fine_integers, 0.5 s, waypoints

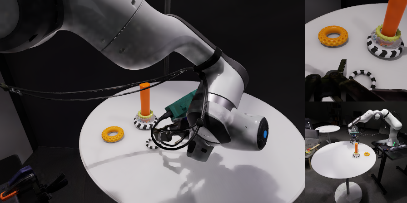R 605 -98 103, 3 90 -42, 100 -2 4, 88. Camera 196 -497 521, 59 64 -49, 73 -68 -2
60511,-9829,10256,-15297,-15430,-10169,8760

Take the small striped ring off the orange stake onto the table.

59466,-9678,10483,-15188,-15186,-9629,8760
